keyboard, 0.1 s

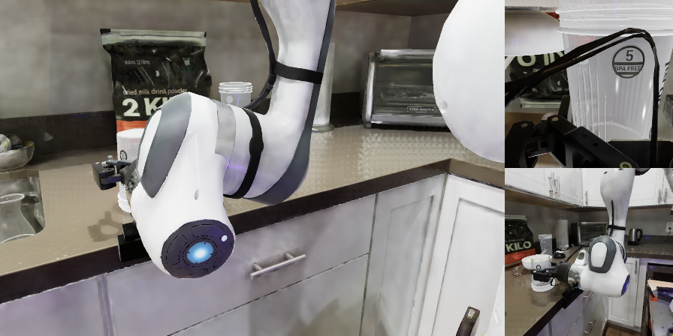R -200 175 596, -44 0 90, -90 0 -44, 88. Camera 268, 0 31 95, 100 0 0

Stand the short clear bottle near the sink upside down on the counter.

> d3 r3 s7
